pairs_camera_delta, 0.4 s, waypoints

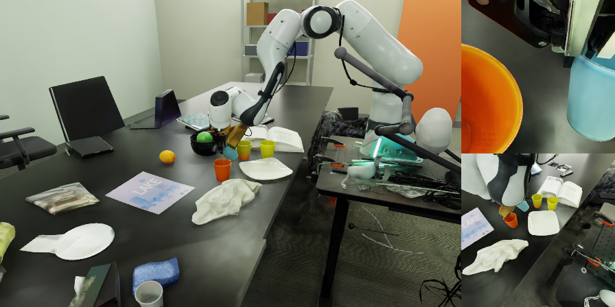R -43 -13 1380, 0 55 84, 48 -74 48, 6. Camera 614, -1 -92 -38

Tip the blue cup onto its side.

position x=+55 y=+1 z=-13 rotation rx=-0.1 ry=-8.8 rz=-20.8 grip=-6
